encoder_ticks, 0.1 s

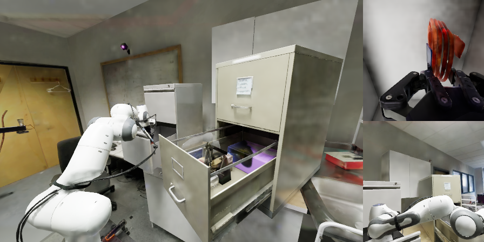R joints 23 41 11 -66 -12 116 40, 694 381 186, 17 4 -98, 8 100 5, 32. Camera -86 -492 638, 81 53 -24, 54 -84 -5
2306,2515,2171,1294,1910,3366,2500,32

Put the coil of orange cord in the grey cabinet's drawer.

2311,2513,2162,1284,1906,3383,2503,0
